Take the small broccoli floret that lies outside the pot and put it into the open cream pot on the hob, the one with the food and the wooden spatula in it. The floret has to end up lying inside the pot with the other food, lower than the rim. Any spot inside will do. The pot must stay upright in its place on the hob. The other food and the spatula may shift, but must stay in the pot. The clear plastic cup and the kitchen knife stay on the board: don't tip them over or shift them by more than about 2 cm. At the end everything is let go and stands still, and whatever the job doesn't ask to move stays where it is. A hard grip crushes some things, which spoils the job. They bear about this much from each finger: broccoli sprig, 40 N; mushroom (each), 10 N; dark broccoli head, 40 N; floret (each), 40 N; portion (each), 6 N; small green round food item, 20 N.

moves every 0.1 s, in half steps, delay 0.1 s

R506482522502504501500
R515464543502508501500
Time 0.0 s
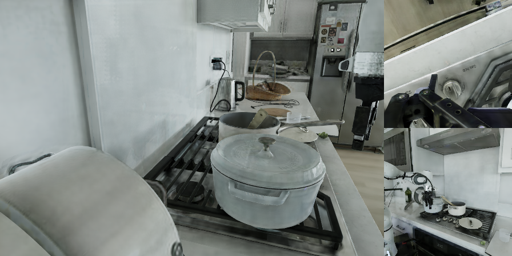C518 R603559395502600497434499425087e690478316

R523450568502510501500
R529440584502510501500
R531440593502508499500
R526454575501506498500
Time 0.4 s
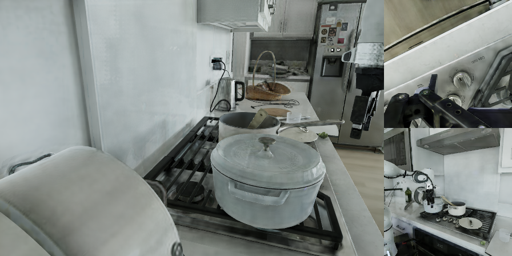C518 R606554403499600498430498428087e689477317

R525462577499504496500
R527466584499504496500
R531466595499506496500
R527472579499504496500
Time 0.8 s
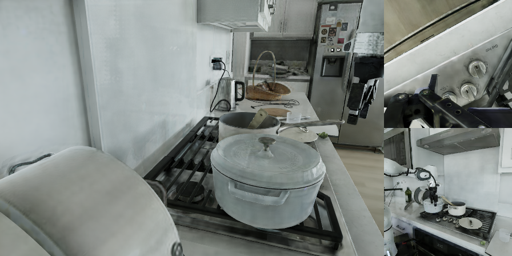C518 R609549413498600499427498431087e686476320

R527476584499504496500
R529480586502504494500
R534482598502504494500
R528484582
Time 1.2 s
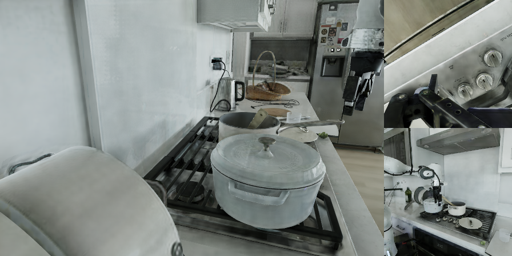C518 R613546424498600500425498434087e683475325

R529490586501504496500
R527494592501504496500
R531496601501506496500
R526496590
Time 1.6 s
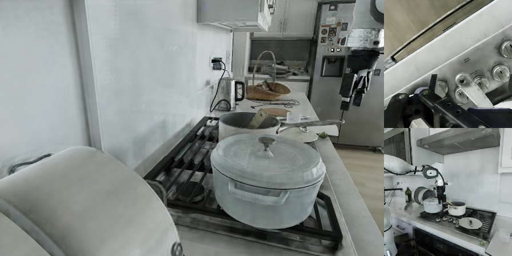C518 R617546435499600499423498436087e679474331

R525502593502504499500
R524506597504504499500
R526510604504506499500
R522508589
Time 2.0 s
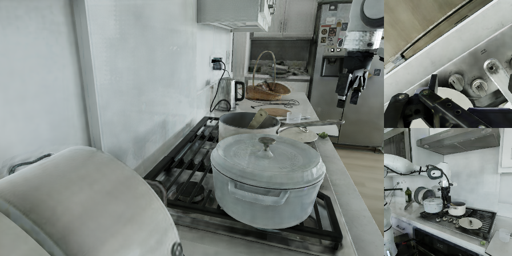C518 R622547446499600500421499439087e674473338

R522510591502504501500
R521514592502504501500
R521516601503506503500
R517514585
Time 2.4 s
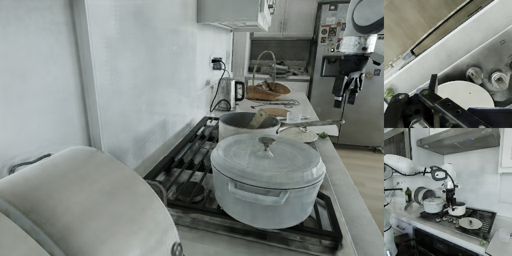C518 R626550458500600501419501442087e670474345

R516518587501504502500
R517520591501504502500
R519524600503506503500
R514520587
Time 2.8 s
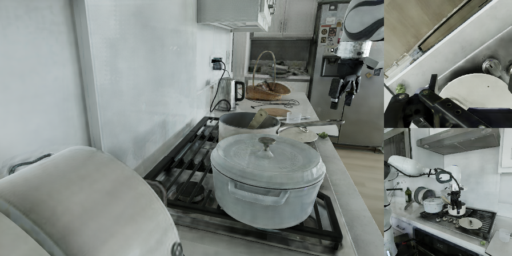C518 R630554468499600502417501445087e666475352

R516524587501504502500
R517526591501504502500
R521530601503506503500
R516524587503504503500
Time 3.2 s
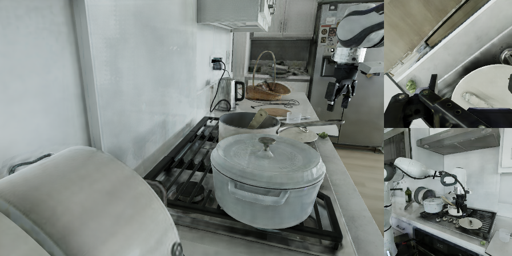C518 R633559478499600502415500447087e662478360

R518530588504504501500
R518532590504504501500
R520536596503506503500
R517528583503504503500
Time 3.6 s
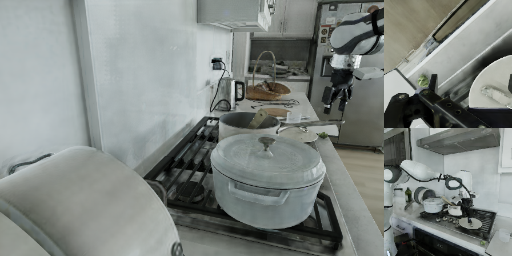C518 R636564488499600503413500450087e659481368

R518532588504504501500
R520536590504504501500
R519538594504506501500
R517534585503504503500
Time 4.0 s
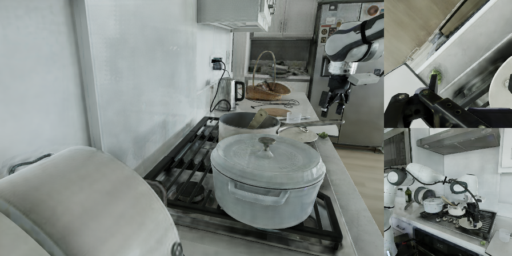C518 R640570498498600504412500453087e656486377

R516532579504504501500
R512526571
R510522565504502501500
R506516557
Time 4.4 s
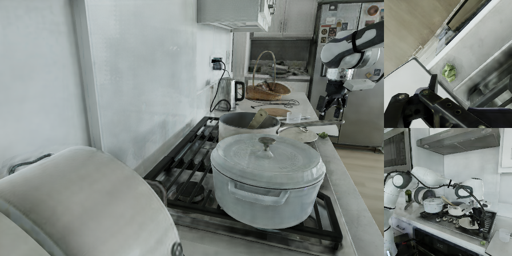C518 R643576506498600504410500456087e654492385

R505514551503502503500
R503510544
R504506538
R503506536
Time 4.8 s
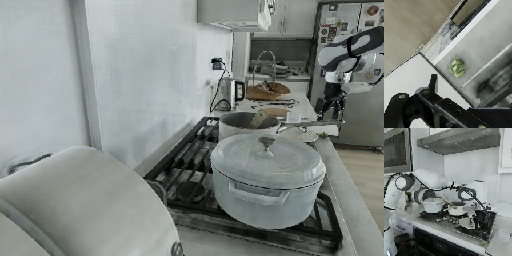C518 R644580511498600505409501458087e654496389

R501504533
R501506533503500503500
R499502529
R498500522
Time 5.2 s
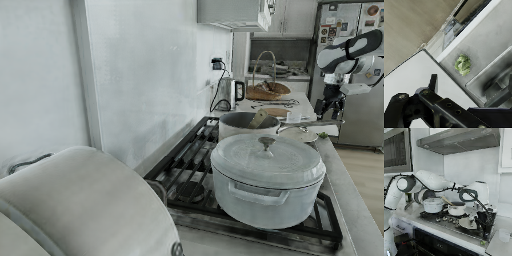C518 R645581514498600505409501458087e654498391

R497496520
R497494518
R495494517
R495494517
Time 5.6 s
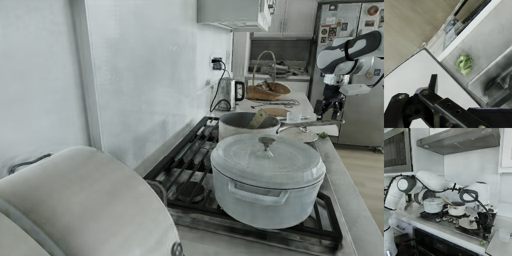C518 R645581515498600505409501458087e654499392

R498496514
R497498510
R499500504
hold
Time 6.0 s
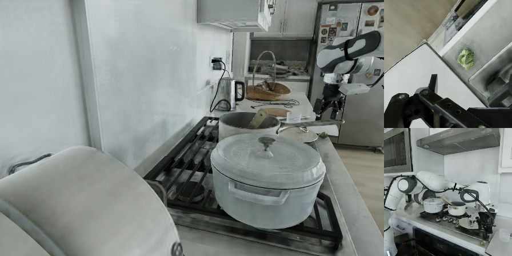C518 R645581517497600507409500458087e654500393

hold
hold
hold
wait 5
R504518493496498499460
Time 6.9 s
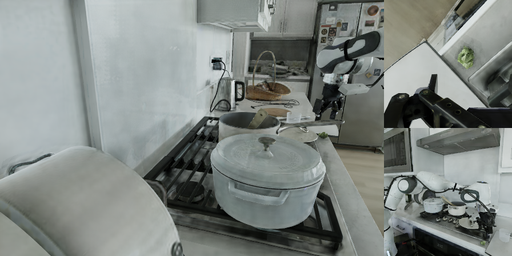C518 R645581517497600507409500458087e654500393

R509536488495494497460
R509554490493492496460
R508568492493492496464
R506568493493492494473
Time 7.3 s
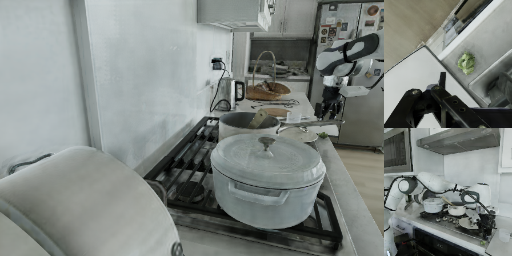C518 R645585516498600504410500456063e654501394

R505560497493492494482
R504544501495494495491
R503532505
R504518507
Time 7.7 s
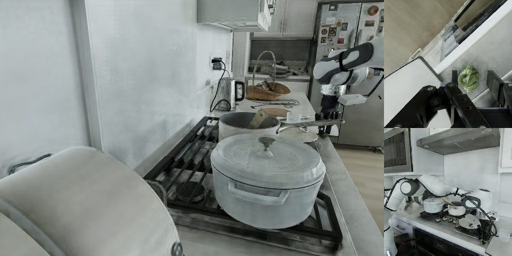C518 R645594514499600499412499453040e653504396

R504512507
R504506509
R504504509
R504504509
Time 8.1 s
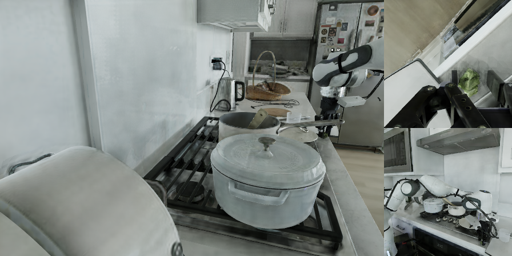C518 R645595514499600498412498452041e653505397

R504504509
R504504509
R504504509
R504504507503498497481
R504502507502498499481
R503500503502500499483
R502500501502500499492
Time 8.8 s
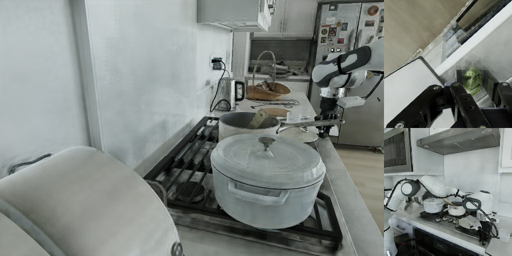C518 R646596515500600499412500452025e653505397

R502498501
hold
R499500496
R499500496
